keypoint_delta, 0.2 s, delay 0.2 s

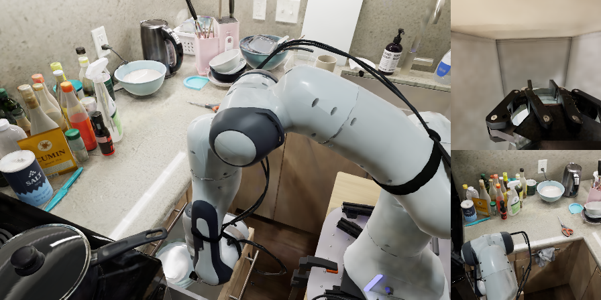R -68 962 496, 2 100 0, -42 1 -91, 41. Camera 674, 0 65 76, 100 0 0

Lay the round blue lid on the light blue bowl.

R486520511489500461522499533
